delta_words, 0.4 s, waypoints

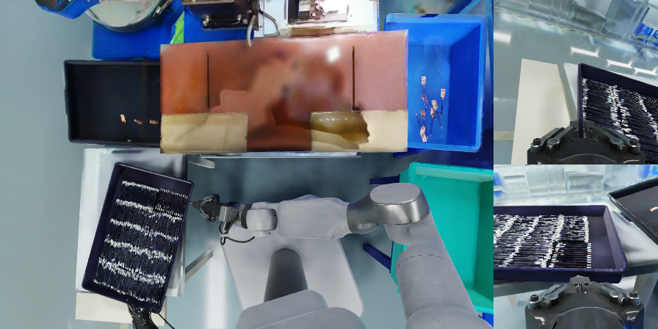R -318 953 -53, -88 46 12, 15 1 99, 0. L -530 945 -391, -78 50 38, 23 -33 91, 7. Camera 711, -13 99 8, 99 13 0

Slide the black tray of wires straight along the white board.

R left 43 down 1 away 63 tipaway 1 cw 9 L right 14 up 4 away 36 tipaway 1 ccw 8 close 7
